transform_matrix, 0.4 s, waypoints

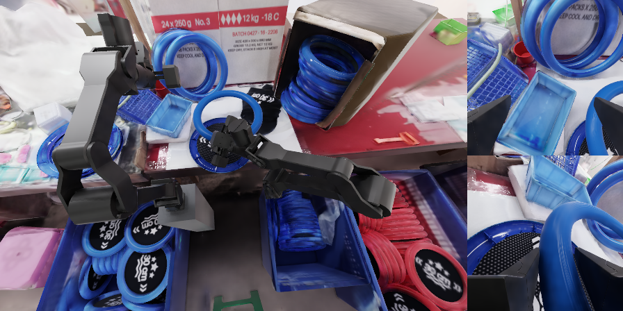R 206 16 118, 65 62 -44, 75 -43 50, 32. L 347 191 279, 76 1 -66, 1 -100 0, 86. Camera -151 -10 624, 47 -7 -88, -12 -99 1
right matrix: -0.121 0.753 0.647 0.206 0.658 -0.427 0.620 0.016 0.743 0.501 -0.444 0.118; gripper: 0.032
left matrix: 0.655 0.015 0.755 0.347 0.010 -1.000 0.011 0.191 0.755 0.000 -0.656 0.279; gripper: 0.086

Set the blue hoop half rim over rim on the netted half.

right matrix: -0.122 0.753 0.647 0.206 0.658 -0.427 0.620 0.016 0.743 0.501 -0.444 0.118; gripper: 0.025
left matrix: 0.914 -0.097 0.395 0.361 -0.085 -0.995 -0.046 0.139 0.397 0.009 -0.918 0.215
